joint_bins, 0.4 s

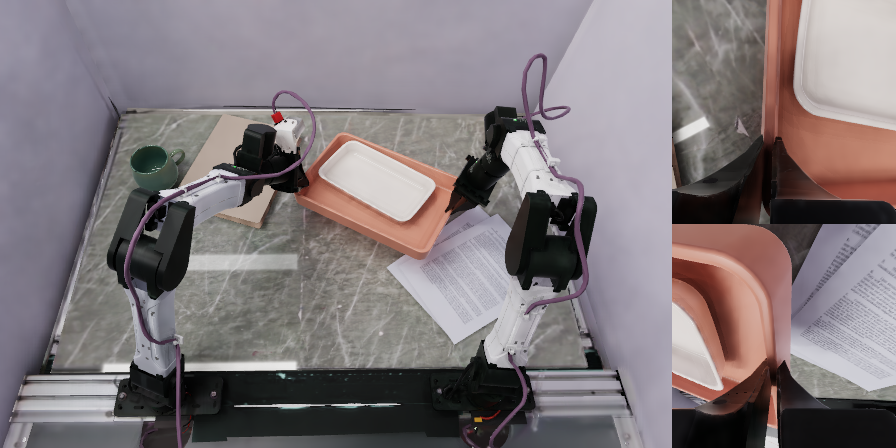R joints -5 112 94 -66 -14 28, 371 -278 124, 13 24 -96, -52 -81 -28, 7. L joints -23 115 77 1 17 -12, 464 51 102, 59 -57 -57, -46 -82 34, 8. Camera -190 6 966, 52 -3 -85, -2 -100 2

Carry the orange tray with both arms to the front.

136 128 128 125 126 114 0 123 91 80 142 105 113 0
